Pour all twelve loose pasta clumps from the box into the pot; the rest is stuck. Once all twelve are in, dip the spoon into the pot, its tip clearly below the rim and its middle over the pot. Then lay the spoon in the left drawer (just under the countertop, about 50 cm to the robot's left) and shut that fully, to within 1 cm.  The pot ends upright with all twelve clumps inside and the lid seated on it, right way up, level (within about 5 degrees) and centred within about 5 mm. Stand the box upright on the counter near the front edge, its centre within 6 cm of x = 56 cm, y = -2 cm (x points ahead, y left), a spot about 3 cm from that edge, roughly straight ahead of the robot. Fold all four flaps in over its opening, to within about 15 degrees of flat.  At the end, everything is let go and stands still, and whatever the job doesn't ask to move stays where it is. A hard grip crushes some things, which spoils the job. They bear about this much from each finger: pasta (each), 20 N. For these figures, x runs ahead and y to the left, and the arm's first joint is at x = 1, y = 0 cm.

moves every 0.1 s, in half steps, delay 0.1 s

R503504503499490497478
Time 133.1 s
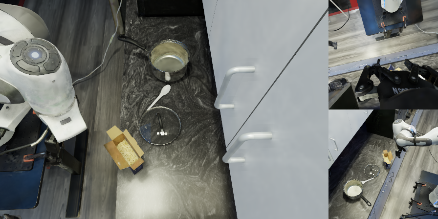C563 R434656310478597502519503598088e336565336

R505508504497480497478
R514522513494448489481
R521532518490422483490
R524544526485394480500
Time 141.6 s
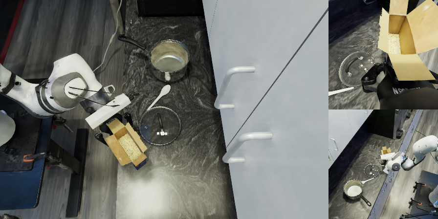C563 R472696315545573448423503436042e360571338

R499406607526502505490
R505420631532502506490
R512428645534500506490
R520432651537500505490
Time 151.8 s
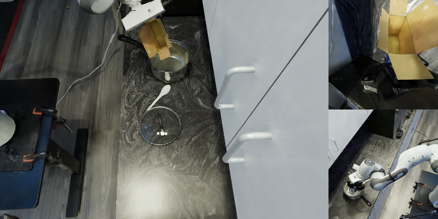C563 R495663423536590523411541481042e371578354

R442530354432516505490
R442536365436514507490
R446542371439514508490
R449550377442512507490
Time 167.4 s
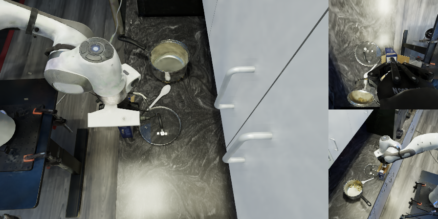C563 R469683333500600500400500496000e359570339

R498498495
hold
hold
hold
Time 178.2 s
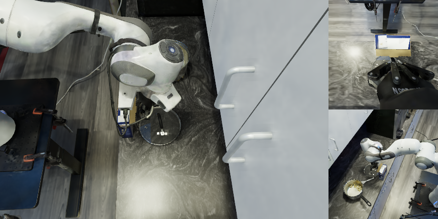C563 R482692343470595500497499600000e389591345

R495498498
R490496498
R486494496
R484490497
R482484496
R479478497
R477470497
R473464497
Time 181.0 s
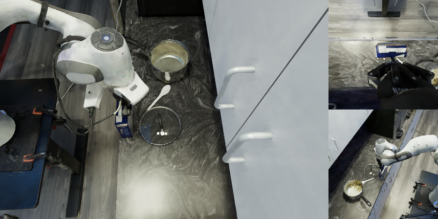C563 R474684343501600502498498600000e363572342

R473474497
R470484498496498505500
R470492498496498505500
R477496498
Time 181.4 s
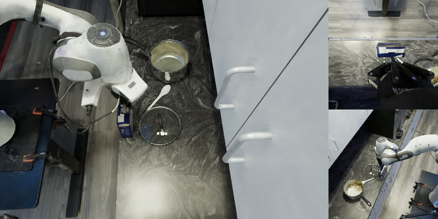C563 R473681343502600502498498600000e361571342

R483496499
R490498498
R497498497
hold
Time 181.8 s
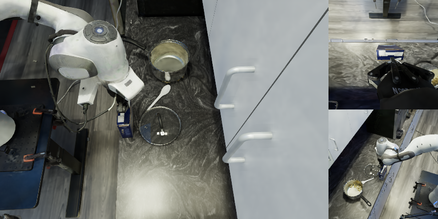C563 R470680343501600500497500600000e359570341

R503500497
hold
hold
hold
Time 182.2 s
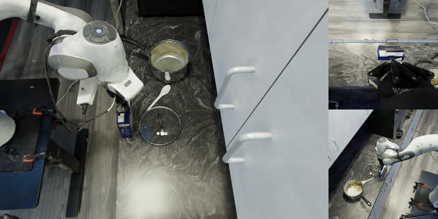C563 R470680343501600500497500600000e359570341

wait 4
R504508500
R506516501
R506522501
R508528501
R509530500
R511528500
R513526501
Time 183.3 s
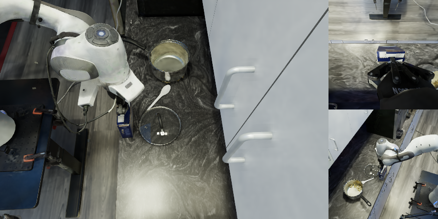C563 R469682343499600500497500600000e360571342

R513522501
R513518501
R513516501
R513514501
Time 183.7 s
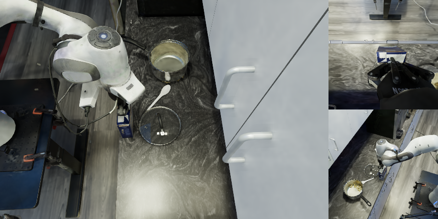C563 R469685343499600500497500600000e361571342

R510514502
R510506502
R510498502
R506482501
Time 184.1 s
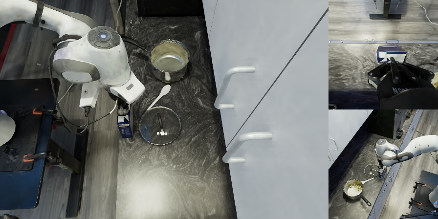C563 R470685343499600500497500600000e361571342

R504466502
R504468502
R502472501
R497482501
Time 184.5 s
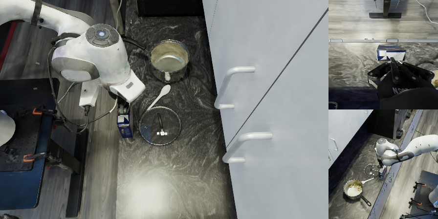C563 R471682343501600500497500600000e360571342

R496488500
R496492500
R496492500
R496492500
R496492500
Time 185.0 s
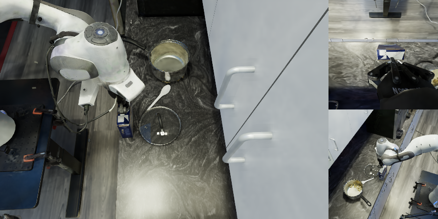C563 R471681343501600500497500600000e359571342

R497494501
hold
hold
hold
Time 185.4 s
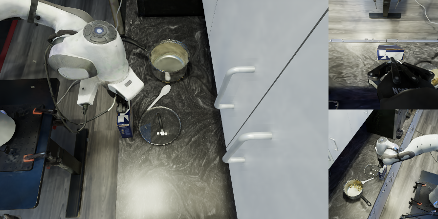C563 R470680343501600500497500600000e359570341

hold
R488492501502500501528
R474480504502500501528
R446474528497484492526
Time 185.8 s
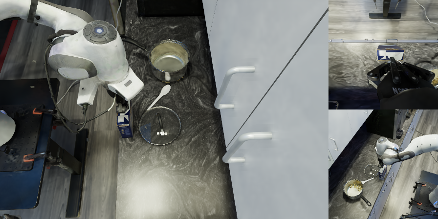C563 R470680343501600500497500600002e359570341

R422472553492466483517
R395486594484438467508
R383502625481418454500
R371514642478404446500
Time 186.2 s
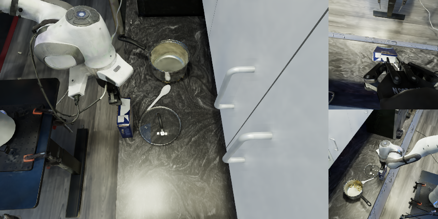C563 R462677350508600495480506598028e348567341

R364520645477398444500
R369524639476398446500
R373528634477400448500
R391542629474410456500
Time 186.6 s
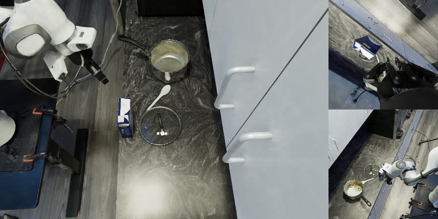C563 R449679370533594492444527579028e330565340

R406556624471420461500
R428582619465434469500
R446602618463444479500
R463624624460454487500e648508550
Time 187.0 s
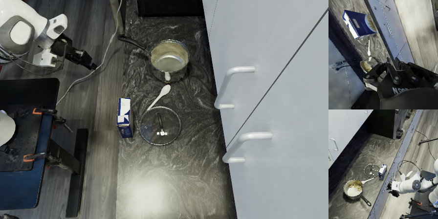C563 R433687390558581494426555538028e323566348

R480638638462462492500
R497636656472468494500
R503640665482472501500
R504642668496476505500
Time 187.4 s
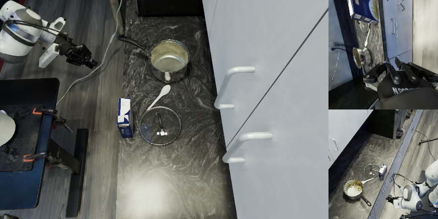C563 R430701405570570486430571506028e342568354

R501646665501478507500
R502638663512478507500
R504628659516478507500
R506618658520478504500
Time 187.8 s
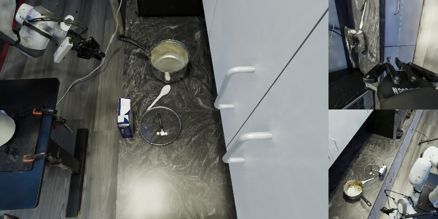C563 R433715428574568495432574497028e374580357

R507608656521478503500
R505604656522476501500
R505602657522476499500
R509600644520478500500
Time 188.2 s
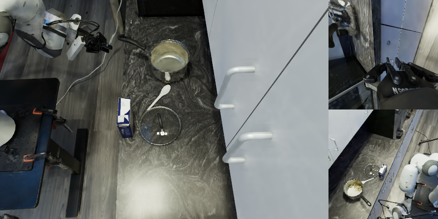C563 R437725447575565509435576497028e387594363

R512600632519480502500
R519596600512486503500
R526592575508490506500
R520578548503494508500
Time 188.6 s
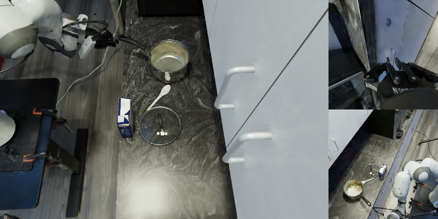C563 R443735466577560522439579498028e395610371

R511564535502494510500
R495548526500492509500
R481538522500490511500
R474530519498490510500
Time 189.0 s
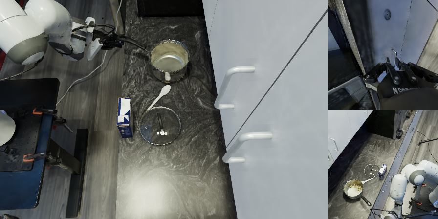C563 R449741469578559522439580501028e398618373

R470528518498490510500
R469526517498490510500
R469528515498490510500
R474524510499492508500
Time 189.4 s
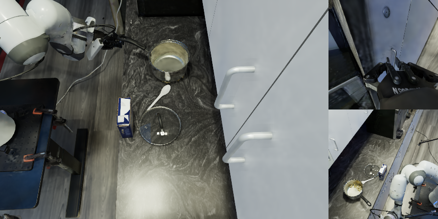C563 R448742470577559523439579501028e398618374

R482518507498494505500
R492508503
hold
hold
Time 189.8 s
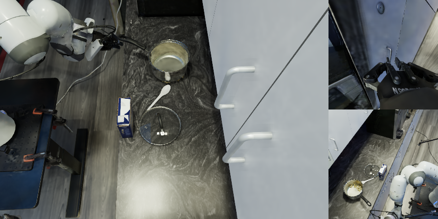C563 R445745471574562525436577497028e398619375

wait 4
R503502499
R504504500
R514512504
R521518507
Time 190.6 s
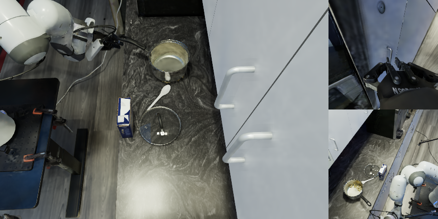C563 R446745471574562525436577497028e398620375

R526526510
R529530513
R524528515
R518522514
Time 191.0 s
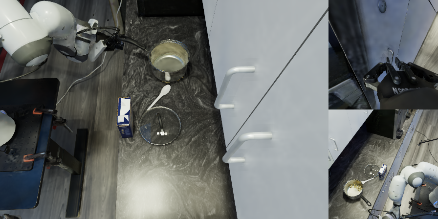C563 R449747471574563524436577497028e399622375

R511514514
R505508513
R502504510
R500504509
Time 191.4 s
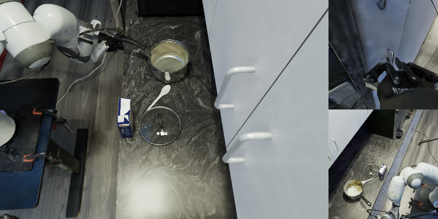C563 R451749472574563524436577497028e400625375

R501502507
R501502507
R500504504
R500504504
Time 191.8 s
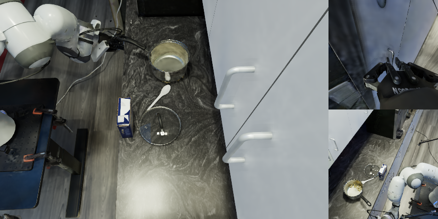C563 R451749473574563524436577497028e400625376

hold
hold
hold
hold
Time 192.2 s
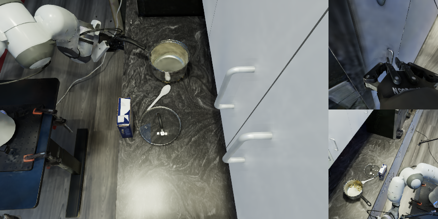C563 R451750473574562525436577497028e400626376

hold
R498498499502502501472
R498498499502500501472
R499498497502500501475
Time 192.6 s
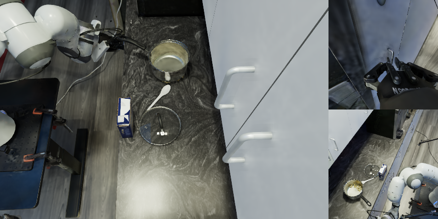C563 R451750473574562525436577497020e400626376

R501498498502502501484
R501498498502502501493
R501498498502502501493
R501498498502502501493
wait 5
